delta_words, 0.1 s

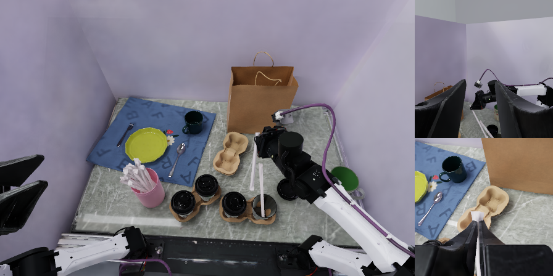R 168 633 429, -28 30 91, 96 16 24, 4. L -241 288 136, 72 -58 37, 46 0 -89, 41. Camera 935, 0 83 56, 100 0 0

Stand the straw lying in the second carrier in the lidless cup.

R left 17 up 36 near 38 tipaway 11 ccw 14 tipleft 5 close 4 L tipaway 0 close 1
